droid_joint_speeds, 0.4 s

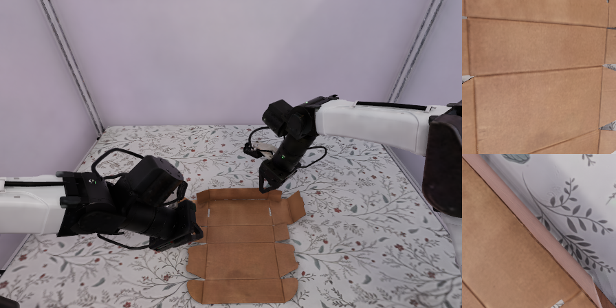R joints 37 126 107 -57 -15 -10, 359 -75 90, 4 34 -94, 75 -63 -20, 42. L joints -55 82 48 -19 6 -64, 198 90 113, 27 -54 -80, 3 -82 57, 0. Camera -91 8 578, 77 2 -64, 2 -100 -2

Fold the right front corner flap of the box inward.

[0.03, -0.04, 0.00, -0.09, 0.07, 0.21, 0.55, 0.00, 0.00, 0.00, 0.00, 0.00, 0.00, 1.00]
